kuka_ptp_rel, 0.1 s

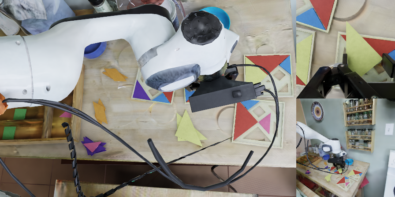R joints 61 45 -78 -141 67 131 -81, 427 -175 42, 3 -1 -100, -22 97 -2, 59. Camera 144 -205 856, 28 24 -93, 7 -97 -23

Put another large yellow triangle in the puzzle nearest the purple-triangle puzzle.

PTP_REL {A1 -0.95, A2 0.41, A3 0.50, A4 0.92, A5 0.20, A6 -0.26, A7 0.97}
GRIP(48.7)
